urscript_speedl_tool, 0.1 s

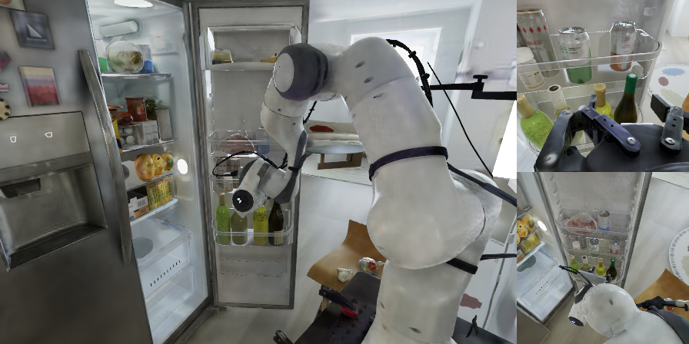R 24 434 1014, 20 31 93, 98 2 -22, 82. Camera 1384, 0 32 95, 100 0 0

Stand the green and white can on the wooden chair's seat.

speedl(in_tool([0.133, -0.144, -0.004, 0.37, -0.03, -0.12]), a=5)
rq_move(15)
